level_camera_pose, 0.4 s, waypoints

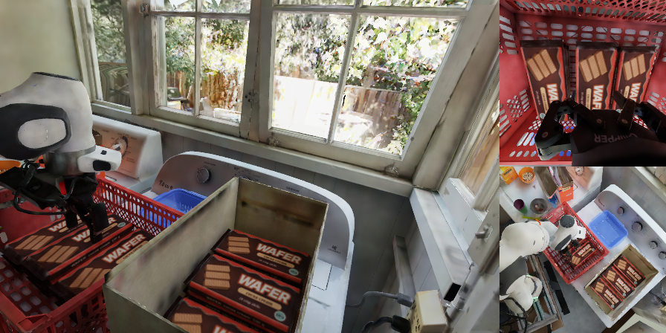R -340 400 461, -1 100 0, -89 -1 46, 88. Camera 482, 4 38 92, 99 -11 0
R415600365499600500411499546088

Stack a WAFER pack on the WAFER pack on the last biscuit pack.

R416605367500600499412500547088
